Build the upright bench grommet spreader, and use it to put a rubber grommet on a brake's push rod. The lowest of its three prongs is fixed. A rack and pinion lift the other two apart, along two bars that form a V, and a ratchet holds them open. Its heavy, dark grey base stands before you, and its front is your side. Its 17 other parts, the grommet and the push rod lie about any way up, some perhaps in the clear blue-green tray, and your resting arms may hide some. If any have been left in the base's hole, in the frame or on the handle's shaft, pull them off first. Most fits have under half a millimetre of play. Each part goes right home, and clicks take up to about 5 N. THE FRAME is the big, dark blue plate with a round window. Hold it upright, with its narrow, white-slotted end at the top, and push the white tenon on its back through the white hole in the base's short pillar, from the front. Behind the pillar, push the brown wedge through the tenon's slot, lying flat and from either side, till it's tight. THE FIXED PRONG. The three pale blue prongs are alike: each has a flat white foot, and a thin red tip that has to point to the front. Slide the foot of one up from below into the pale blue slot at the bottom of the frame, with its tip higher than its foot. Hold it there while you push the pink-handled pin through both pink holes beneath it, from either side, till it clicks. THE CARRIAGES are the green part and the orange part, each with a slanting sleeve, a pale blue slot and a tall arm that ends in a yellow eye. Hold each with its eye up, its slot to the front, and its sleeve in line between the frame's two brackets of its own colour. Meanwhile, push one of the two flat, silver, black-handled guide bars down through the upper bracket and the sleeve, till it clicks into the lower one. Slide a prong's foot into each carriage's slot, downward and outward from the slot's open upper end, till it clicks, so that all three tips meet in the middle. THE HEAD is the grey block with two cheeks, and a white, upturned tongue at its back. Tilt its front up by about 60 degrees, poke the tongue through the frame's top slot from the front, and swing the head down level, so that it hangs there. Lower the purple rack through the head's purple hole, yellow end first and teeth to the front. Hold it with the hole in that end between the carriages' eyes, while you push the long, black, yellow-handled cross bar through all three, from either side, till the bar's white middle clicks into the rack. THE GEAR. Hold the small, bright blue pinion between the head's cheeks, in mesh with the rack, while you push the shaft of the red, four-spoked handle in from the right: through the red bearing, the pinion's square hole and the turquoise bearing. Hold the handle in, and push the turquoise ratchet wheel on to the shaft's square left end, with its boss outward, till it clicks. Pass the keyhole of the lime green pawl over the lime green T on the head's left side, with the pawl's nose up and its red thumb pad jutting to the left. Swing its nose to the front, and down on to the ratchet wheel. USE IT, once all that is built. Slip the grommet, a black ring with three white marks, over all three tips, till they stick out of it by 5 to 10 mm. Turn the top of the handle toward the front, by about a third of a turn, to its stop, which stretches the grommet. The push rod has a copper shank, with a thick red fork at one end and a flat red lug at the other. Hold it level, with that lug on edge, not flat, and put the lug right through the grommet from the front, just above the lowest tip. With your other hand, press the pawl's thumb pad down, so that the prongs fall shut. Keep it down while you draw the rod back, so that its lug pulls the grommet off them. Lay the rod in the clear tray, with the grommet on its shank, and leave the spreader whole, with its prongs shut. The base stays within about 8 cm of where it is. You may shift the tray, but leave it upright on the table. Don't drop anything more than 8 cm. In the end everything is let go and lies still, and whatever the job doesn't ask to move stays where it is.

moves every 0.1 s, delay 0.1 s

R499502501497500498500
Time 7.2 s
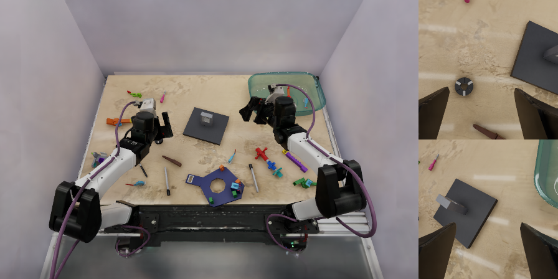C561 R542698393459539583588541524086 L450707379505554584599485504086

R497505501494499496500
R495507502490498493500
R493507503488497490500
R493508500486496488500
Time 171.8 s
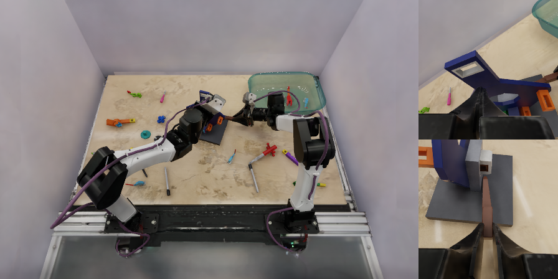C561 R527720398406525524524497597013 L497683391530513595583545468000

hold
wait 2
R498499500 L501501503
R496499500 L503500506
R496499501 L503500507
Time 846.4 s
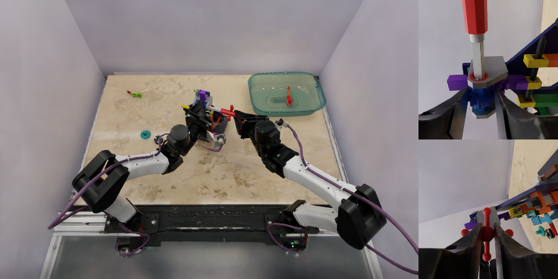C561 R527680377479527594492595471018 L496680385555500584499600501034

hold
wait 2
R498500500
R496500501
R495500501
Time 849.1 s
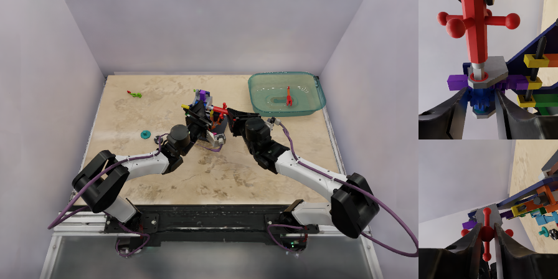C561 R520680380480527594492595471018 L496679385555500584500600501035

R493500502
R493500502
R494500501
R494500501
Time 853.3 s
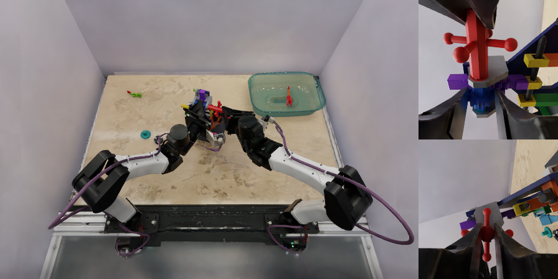C561 R516680382480527594491595471018 L496679385554499584500600501035

R496497494504499500490
R497497495503498499490
R497496496502497499490
R498497498501496500490
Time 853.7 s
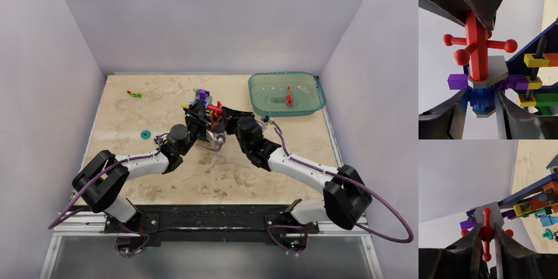C561 R515680382481526595491596473018 L496679385554499584500600501035

R499497499500496500490
R499498498499496501490
R499498498498497502490
R499498498498497502490
R499498498499497501490
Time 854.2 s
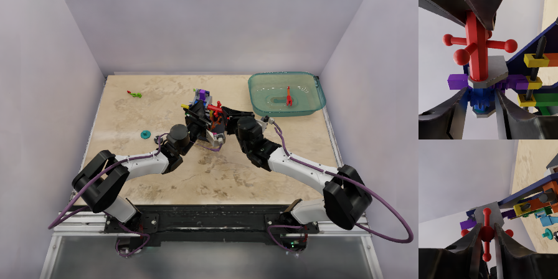C561 R515680382481526595491596472018 L496679385554499584500600501035

R499498498499497501490
R499498498499497501490
R499498498499497501490
R499498498499497501490
R499498498499497501490
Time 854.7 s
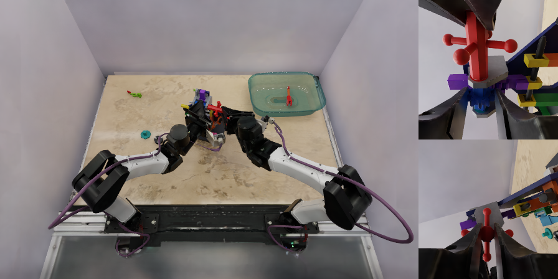C561 R515680382481526594491595472018 L496679385554499584500600501035

R498498497
R498498497
R498498497
R498498498
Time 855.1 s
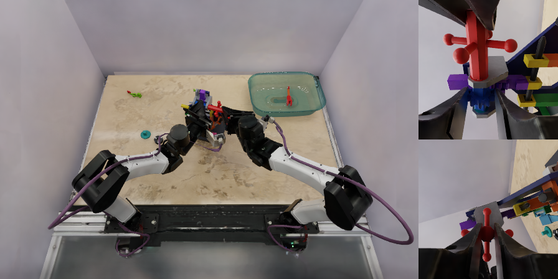C561 R516680382480527594491595470018 L496679385554500584499600501035

R498498498
R498498498
R499499498500499501490
R499499498499499502490
R499499498498499502490
R499500497497500503490
R498499497497500502490
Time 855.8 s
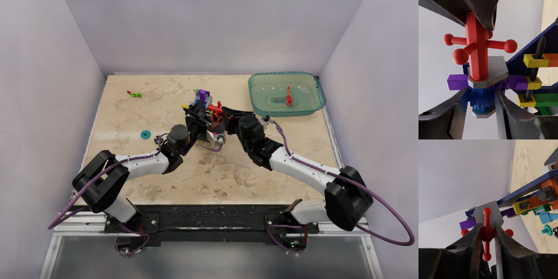C561 R516680381479528594490595469018 L496679385555500584499600501035

R497498496
R497496497499500499490 L498500501
R497496498
R498496499501499498490
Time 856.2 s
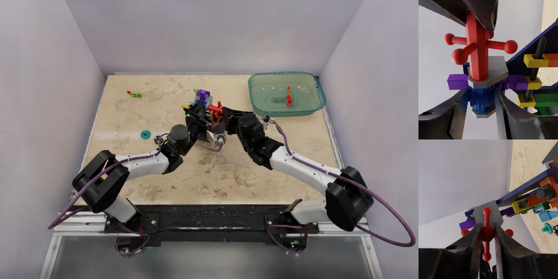C561 R516680381479531593489594467018 L496679385555500584500600501035

R498496501503498498490
R498497501504498499490
R499498502506498499490
R499499501507499499490
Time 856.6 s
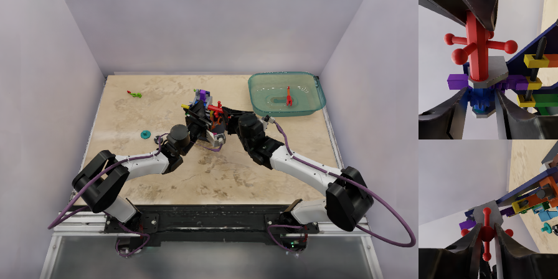C561 R516680381478531593490594466018 L496679385555499584500600501035

R499500500508499500490
R498500499507500500490
R497500497507501500490
R497499497506502499490
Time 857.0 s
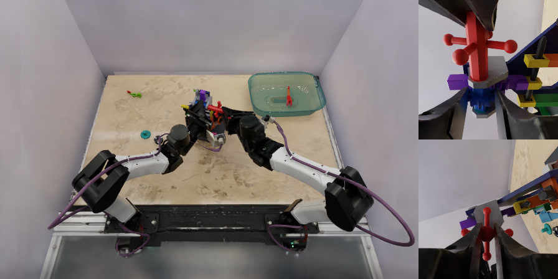C561 R515680381477527593491595470018 L496679385555499584500600501035

R497498497505502498490
R497497498504501498490
R497497499503501498490
R498497500502500499490
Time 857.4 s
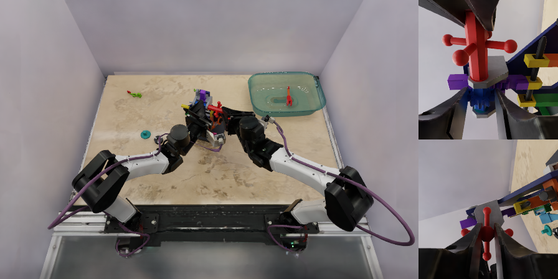C561 R515680381478526594491595471018 L496679385555499584499600501035

R499498501
R499498501500500500490
R499499500499500501490
hold
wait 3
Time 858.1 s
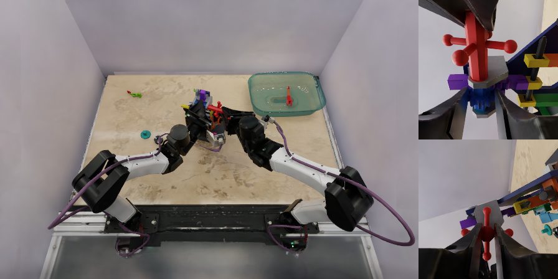C561 R515680381478527594491595471018 L496679385555499584499600501034

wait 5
L500500500500501500514
L500500500500501500510
L501500499500501500510
L499497500
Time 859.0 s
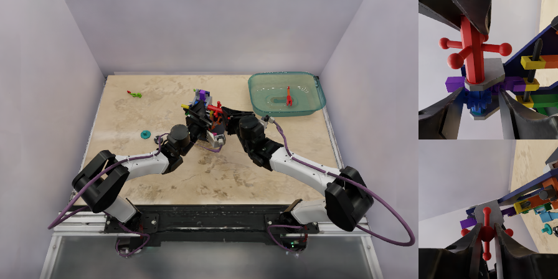C561 R515680381478527594491595470018 L497680385556501583498600500045

L498496501
L498496501
R502500501 L494496496
R503500502501501499490 L491496491
R504501503 L489497486
R504501503 L488497483
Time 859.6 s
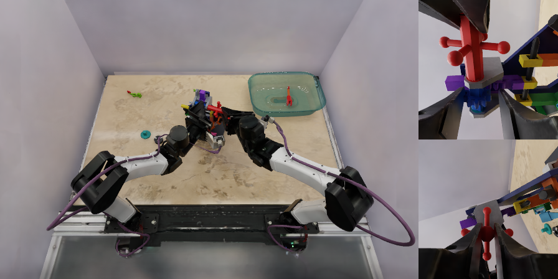C561 R515680381478527594491595470018 L496681384556501583498600500045

R504501503 L489496483
R504501503 L490496483
R504501503 L485495480500498498500
R504501503 L480495477499498497500
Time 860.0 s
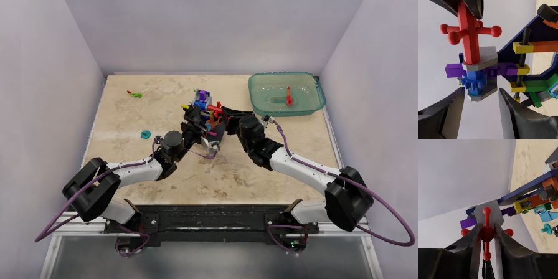C561 R515680381477527593491595470018 L492682379557502582498600500045

R504501503 L470501483493494493500
R503501502 L464506492488491489500
R503502502 L460514502483488486500
R503502502 L456522509480486486500
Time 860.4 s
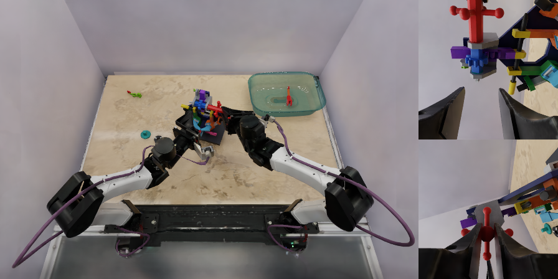C561 R515680381477527593491595470018 L485681373555502583504600495045

R503502502 L456526510479485485500
R503502502 L459527509479486484500
R503502501 L463527506480486482500
R503502501 L465527505480486481500
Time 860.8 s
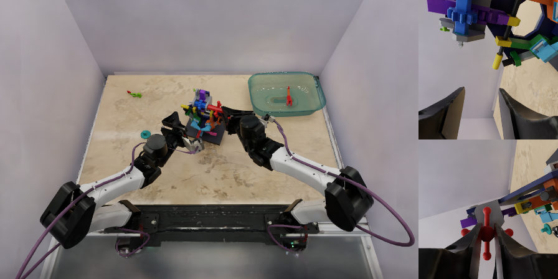C561 R515680381477527594492595471018 L472687376544512589519596478045

R503502501 L468526504481486480500
R503502501 L469525504482486480500
R503502501 L471524504484487480500
R502502501 L472523504485487479500
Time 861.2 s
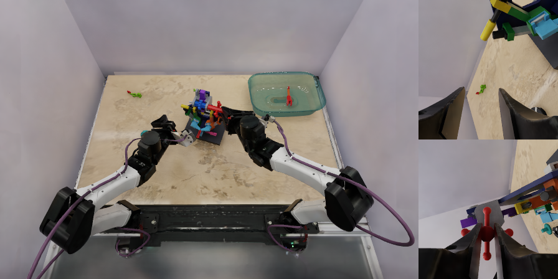C561 R515680381477526594491595471018 L461695378533521592539586466045

R502502501 L474522503486487479500
R502502501 L475523502486487478500
R502502501 L477523502487486478500
R501502501 L477524502487486478500
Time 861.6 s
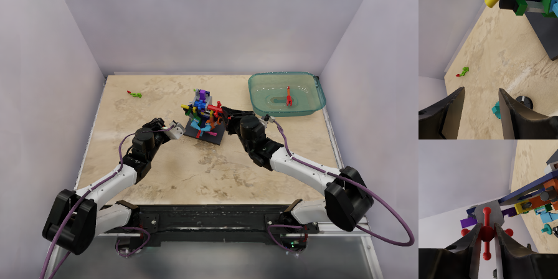C561 R515680381477526594491595471018 L452701379524528593559572463045

L478524502487486478500
L478525502487485478500
R501502501 L479524501488485478500
L480523501489485478500
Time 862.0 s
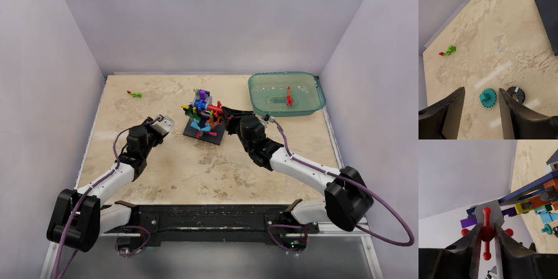C561 R515680381477526594491595471018 L444707380516535592577554466045

L480522501490485478500
L480521502491484478500
L481521501491484478500
L481521501491484478500
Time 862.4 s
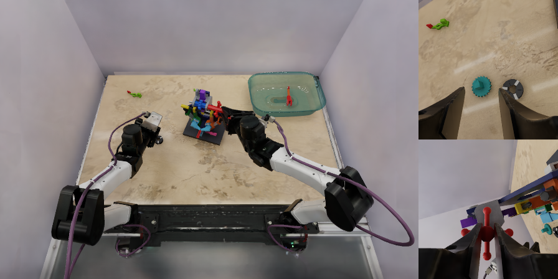C561 R515680381477526594491595471018 L436713380509541591591534475045

L482520501492484478500
L484518501494486480500
L489514502496488483500
L493511504497492488500
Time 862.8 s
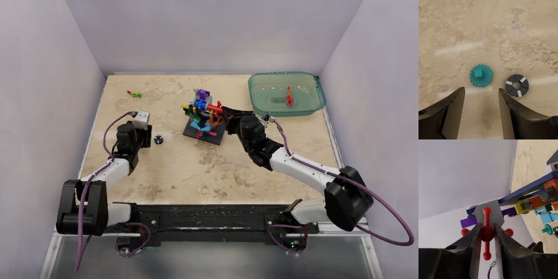C561 R515680381477526594491595471018 L430720379503548588598514489045

L496509506499494491500
L497507507500495494500
L496504509501496495500
L496502510503496496500
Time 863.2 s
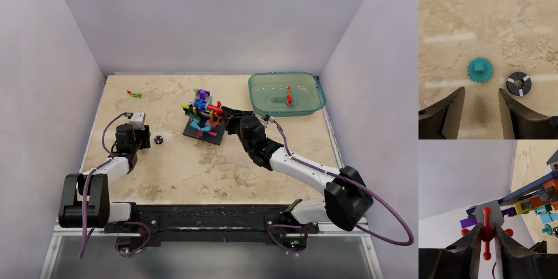C561 R515680381477526594491595471018 L429724379502552585600505494045

L495502510503496496500
L496500510503497497500
L497497509503498498500
L498495508504498499500
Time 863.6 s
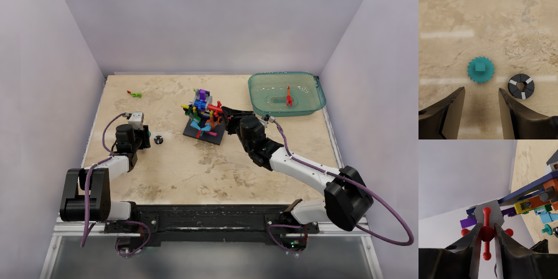C561 R515680381477526594491595471018 L428727380502553585600501497045

L498494508504499499500
L498494507504499500500
L498495507503499500500
L498496506
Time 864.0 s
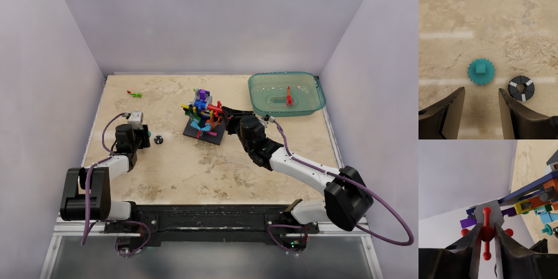C561 R515680381477526594491595471018 L428726380502552585600500498045

L499496504
L499496504
L499496503
L499497502
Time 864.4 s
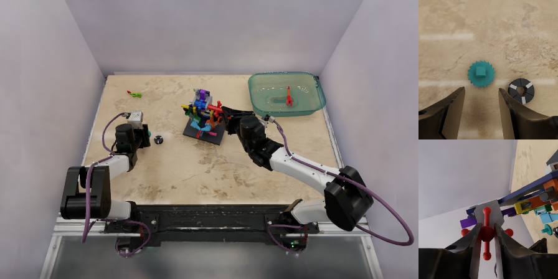C561 R515680381477526594491595471018 L428726381502551586600500498045

L499498502
L499498501
L499498501
L499498501
L499498501
L500498501
L500498501
L500498501
L500498501
L500498501
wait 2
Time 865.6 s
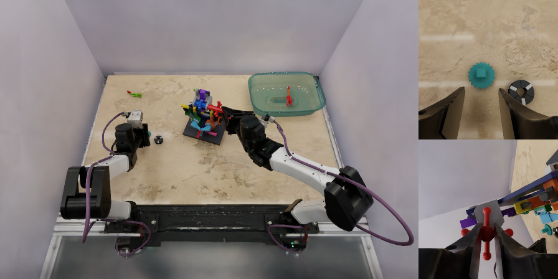C561 R515680381477526594491595471018 L428726382502550586600500498045

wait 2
L500505504
L499510508
L499512510
L499511510501499500500
L499506510
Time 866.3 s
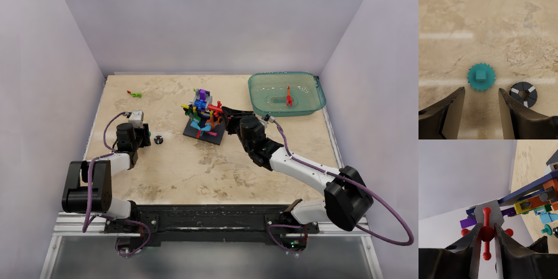C561 R515680381477526594491595471018 L428729383502552585600500498045

L499502510504499500500
L500503510503499500494
L500503510503499500494
L500503510502499500492
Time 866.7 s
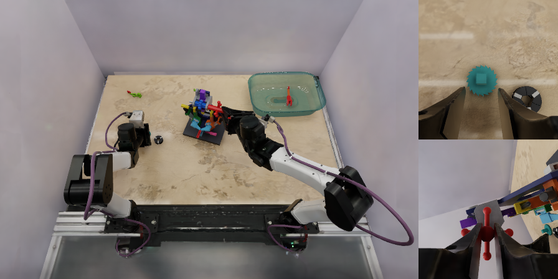C561 R515680381477526594491595471018 L427731385501551586600500499041

L500503509
L501503509
L501503508
L501503508
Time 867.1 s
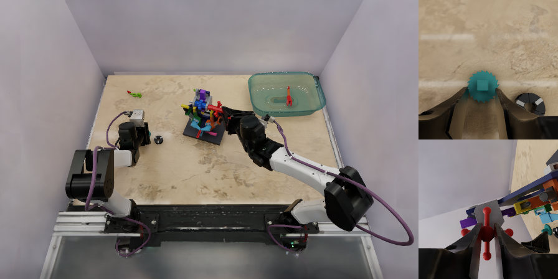C561 R515680381477526594491595471018 L427732387500551586600500500036

L501503508
L501503508
L501504508
L501504507
